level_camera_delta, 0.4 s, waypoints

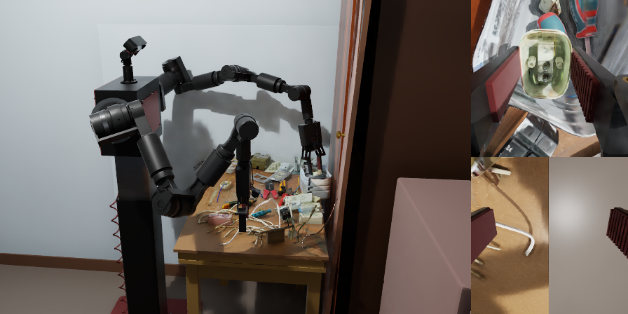R 29 734 1343, 1 100 0, -11 0 -99, 86. L 361 753 1886, 16 97 -18, -92 9 -39, 41. Camera 847, 0 34 94, 100 0 0

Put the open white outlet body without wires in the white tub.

R500500500500500500500 L499524501501501500459
